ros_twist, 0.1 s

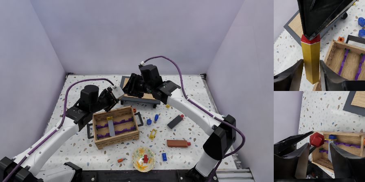R 356 59 280, 54 65 -53, 20 -71 -67, 41. L 338 118 241, 68 -60 -42, -73 -58 -37, 30. Camera -110 21 871, 62 -2 -78, -2 -100 2

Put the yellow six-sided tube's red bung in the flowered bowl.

right_twist: {linear: {x: 0.003, y: 0.004, z: -0.007}, angular: {x: 0.00, y: 0.00, z: 0.00}}
right_gripper: {position: 0.041}
left_twist: {linear: {x: 0.000, y: 0.000, z: 0.000}, angular: {x: 0.01, y: 0.03, z: 0.00}}
left_gripper: {position: 0.000}
